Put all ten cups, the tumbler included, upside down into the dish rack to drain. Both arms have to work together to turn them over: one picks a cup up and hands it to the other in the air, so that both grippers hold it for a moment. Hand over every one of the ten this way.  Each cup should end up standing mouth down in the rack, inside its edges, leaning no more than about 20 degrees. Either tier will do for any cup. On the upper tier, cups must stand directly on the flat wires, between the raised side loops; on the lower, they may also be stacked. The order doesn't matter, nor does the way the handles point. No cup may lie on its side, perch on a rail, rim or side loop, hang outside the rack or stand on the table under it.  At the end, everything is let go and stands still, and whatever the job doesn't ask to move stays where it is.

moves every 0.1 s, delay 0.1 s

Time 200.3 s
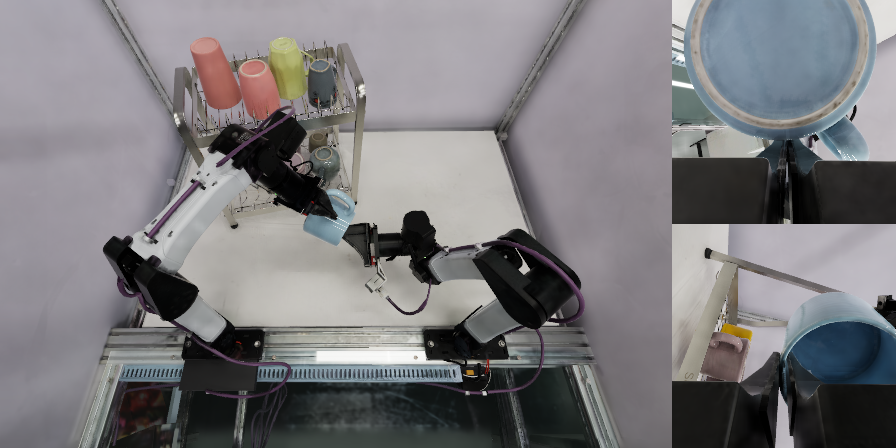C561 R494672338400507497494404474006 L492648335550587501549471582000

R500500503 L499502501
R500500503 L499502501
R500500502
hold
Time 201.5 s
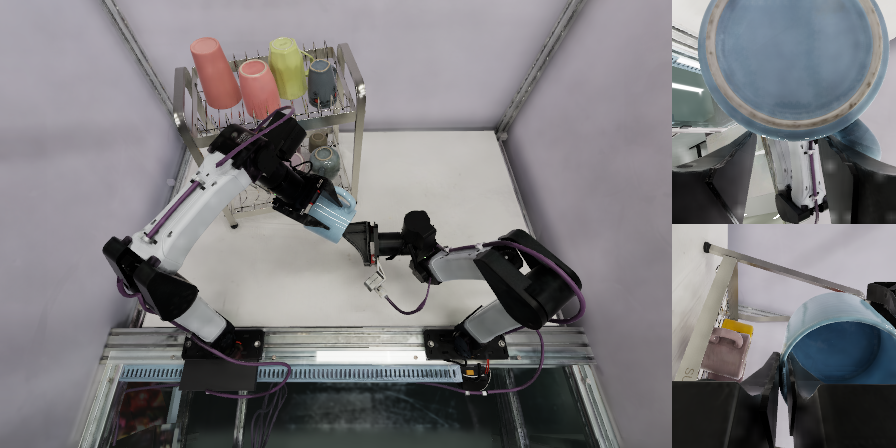C561 R494672340400507500493403476006 L491649335548588501550472582059

R499501497 L502499501
R499501497 L502499502
R499501497 L501499502
R500501497 L501499502
R500501497 L501499502
R499501497 L500498503
R500501497 L498497503
R500501498 L491492505
R500500498 L485487506
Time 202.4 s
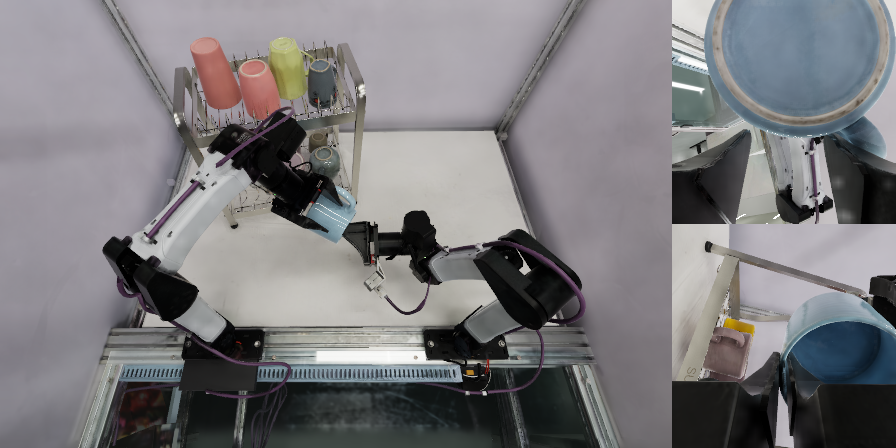C561 R494672340400507500493403476006 L491649335548588501550472582059

L478480509
L473479509
L472482506
L473485503497503501500
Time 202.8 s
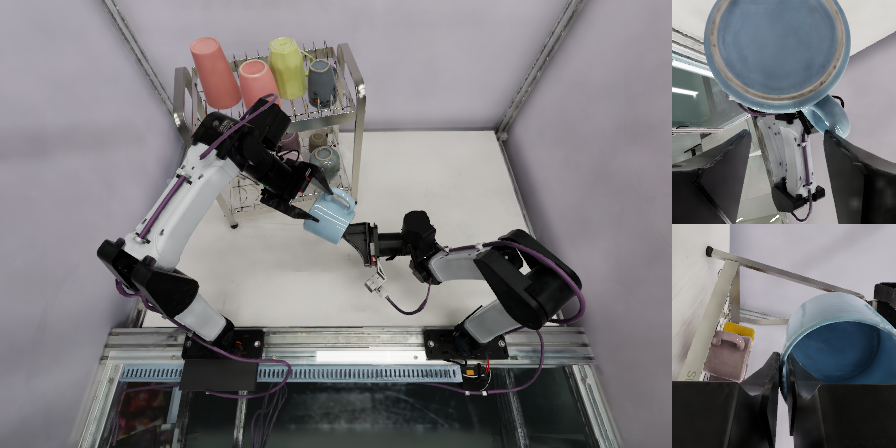C561 R494672339400507497494403476006 L485642339549587505547468582059

R500499503 L478489497496504501500
R501500505500503500494 L484491492495505500500
R501501505499504500494 L491496488495505500500
R501501505499504500494 L495498488495504499500
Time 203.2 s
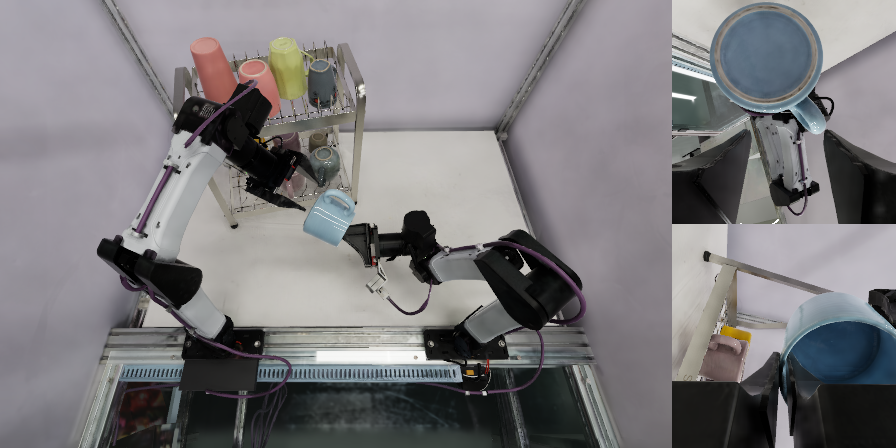C561 R494672338400507496494403475006 L479639342548587507547468582059

R501501505499503500494 L498498490495504499500
R500501504 L499498491496503499500
L499499492496503499500
L499499493496502499500
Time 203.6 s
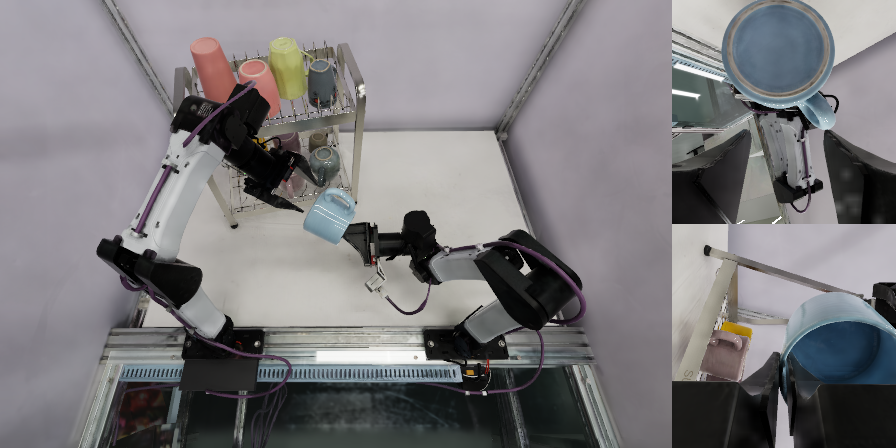C561 R494672339400507498494404474006 L479639341548587505548469582059

L499499494497502499500
L499499496
L499499497
R500502499 L499499498
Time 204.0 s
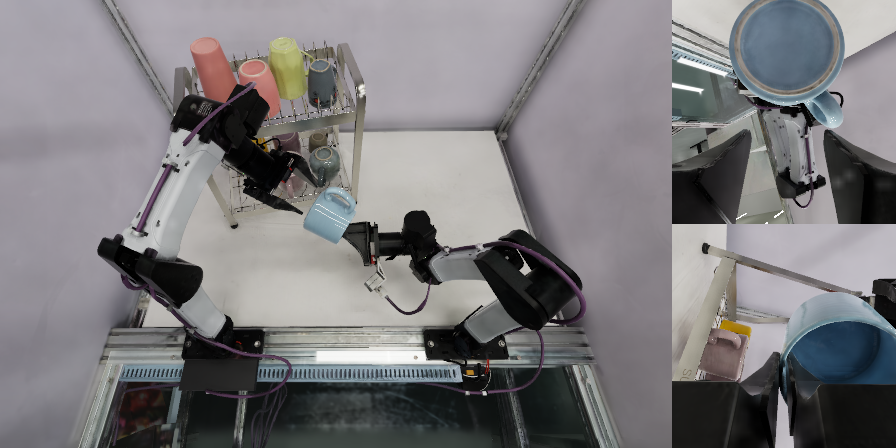C561 R494671339400507499494404474006 L478638340549587502549470582059

R500502500
R500502500
R500502500
R500502500
R500502500
R500502500
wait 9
R498504499498502498494 L498502494
R495508499497504495494 L496503489499501500500
R491522497491511487494 L494508477499503498500
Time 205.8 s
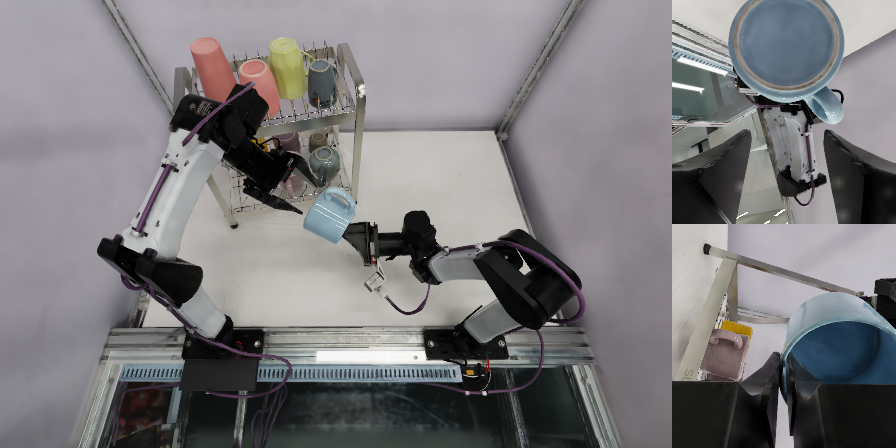C561 R494672339400508499493403476006 L478638340549587502549470582059

R488532495487517480494 L491511466500506496500
R494541491488523472494 L494512463503509492500
R503546490490526466494 L499509469507512488500
R519548491496528461494 L508513480510515484500
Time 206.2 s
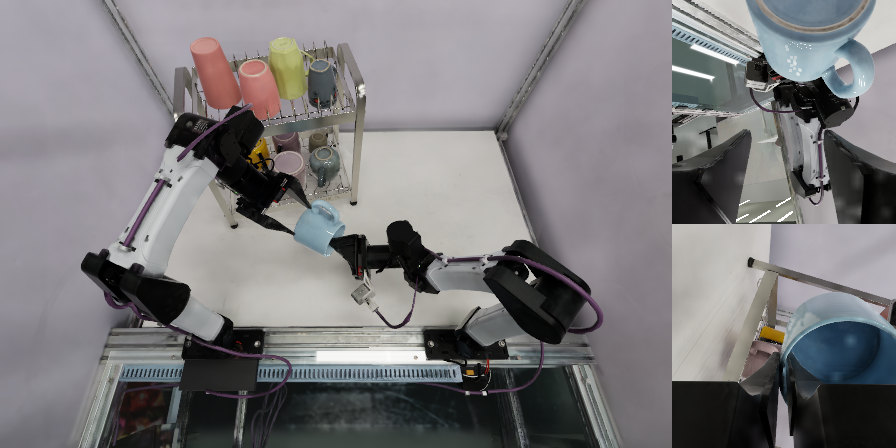C561 R489684332405530508469405491006 L474644326550586492553477581059

R532547492500529457494 L514517490511517482500
R546535494508527456494 L520521498512518479500
R555524494514525456494 L523521503513520477500
R563507498522522458494 L527521507514521475500
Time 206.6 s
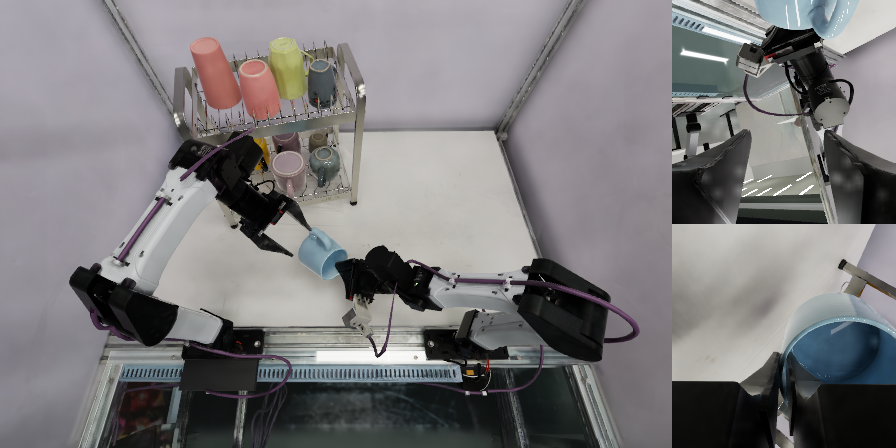C561 R498699323430567523431428498006 L476651320558580483561471574059

R567496500526519459494 L529521509515523473500
R571482504532516461494 L533525513515524472500
R572471508536514462494 L536529516514525471500
R570459512539511465494 L540530520514526469500
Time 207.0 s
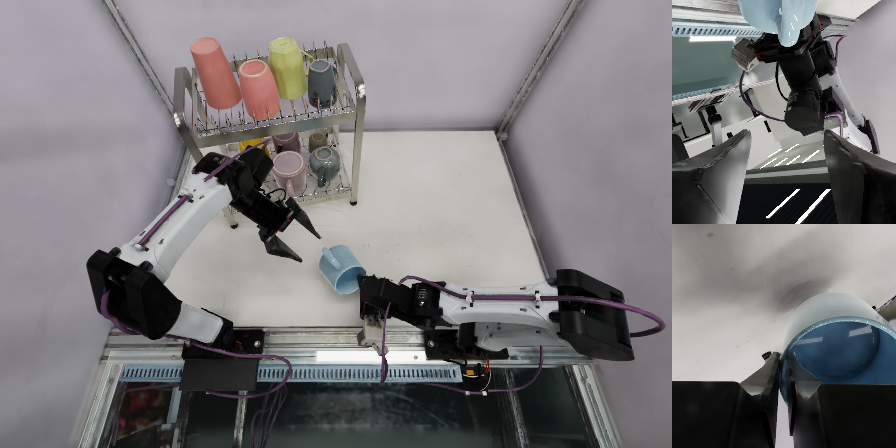C561 R511700318456580541411455491006 L480658321567570476566459563059

R567451515541509467494 L542529522515527467500
R556453517537508474494 L543528525515526467500
R546457517532507480494 L543524529515524467500
R534465517524508487494 L537512527516520470500
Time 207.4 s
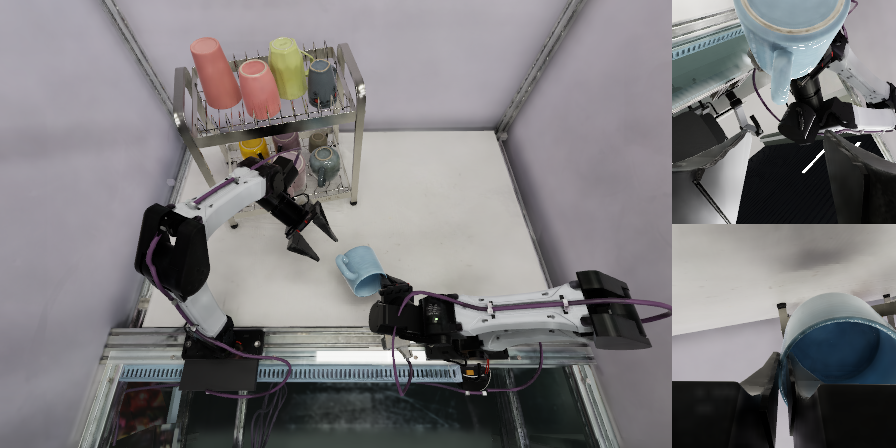C561 R525692317477574564403486481006 L491672328574553458567443547059

R525471516519507491494 L530504521515515473500
R518474514516507495494 L519496510513510479500
R514476513514506497494 L512492502510506485500
R513476512514506498494 L509492499507504489500
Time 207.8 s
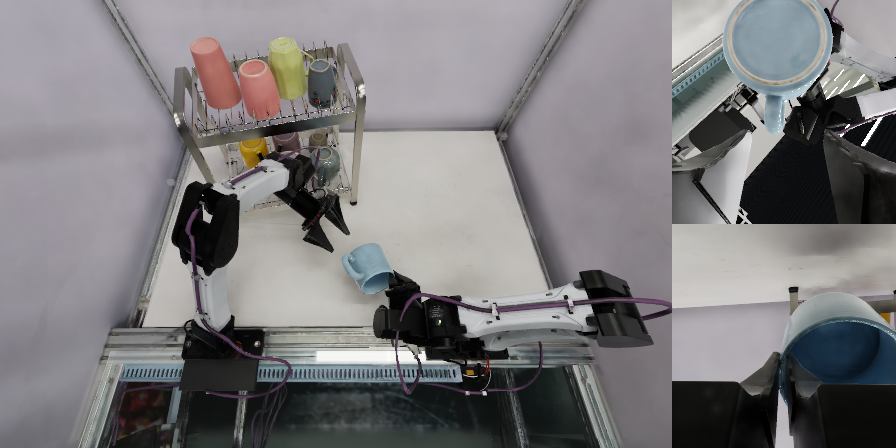C561 R528691318481571568402492481006 L497675334577545455562430535059

R512476512513506498494 L508494499506503491500
R512478511513506498494 L508494499505503492500
R510482510511505498494 L509494499505503492500
R509487508509504498494 L508495500505502493500
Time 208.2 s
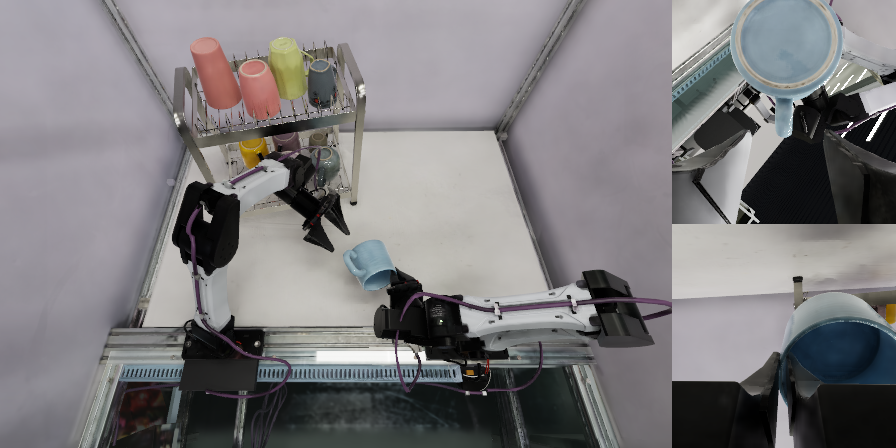C561 R529687319483568571402493483006 L497675333578543454560427533059

R507491506507503498494 L506497501504501494500
R504493505506502499494 L503498503503500496500
R502495503504501499494 L501499503502500498500
R500497502
